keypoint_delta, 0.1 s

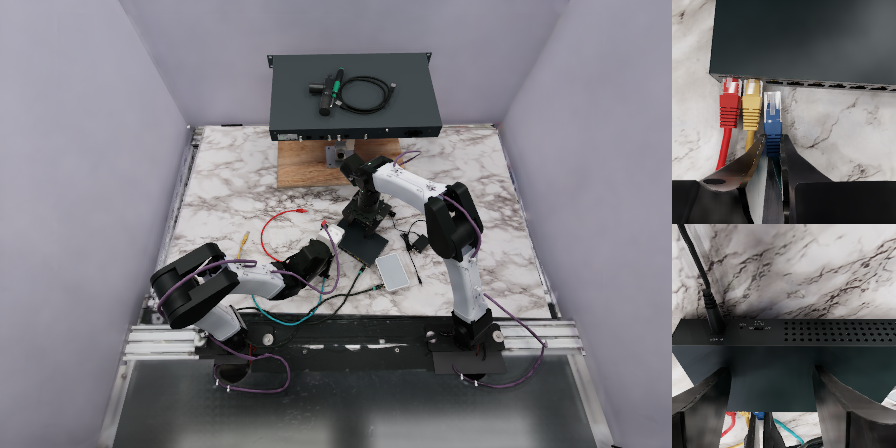R 70 893 492, 0 100 4, 81 2 -59, 59. L -20 912 402, 45 55 70, 84 -1 -54, 10. Camera 933, 0 87 49, 100 0 0

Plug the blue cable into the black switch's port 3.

R504527498513505493520492487 L502498501492499507508499496
